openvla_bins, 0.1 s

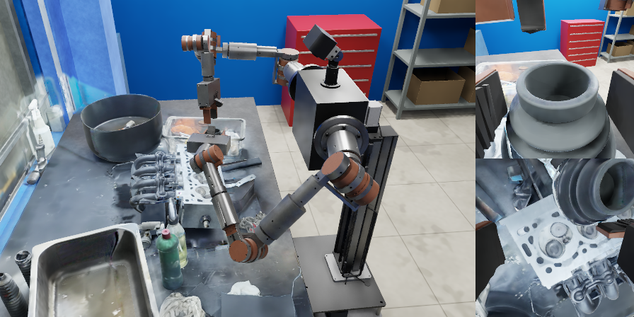R -106 -160 1586, 3 94 35, -26 34 -90, 71. L -87 -94 1553, 16 -41 90, 99 8 -14, 59. Camera 1107, 0 -83 -56

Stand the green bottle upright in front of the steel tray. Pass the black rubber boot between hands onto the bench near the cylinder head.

119 121 149 128 149 133 254 137 138 112 128 131 128 66
